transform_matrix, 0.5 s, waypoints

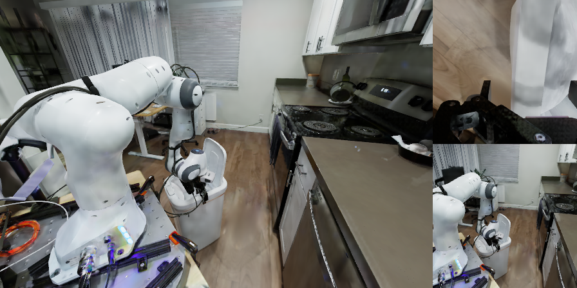R 406 221 -361, 2 1 -100, 13 99 1, 87. Camera 35 -416 401, 54 70 -46, 79 -61 0
matrix: -0.992 0.127 0.016 0.406 0.128 0.992 0.012 0.221 -0.014 0.014 -1.000 -0.361; gripper: 0.087

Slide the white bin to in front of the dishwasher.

matrix: -0.992 0.122 -0.001 0.410 0.122 0.992 0.004 0.219 0.002 0.004 -1.000 -0.368
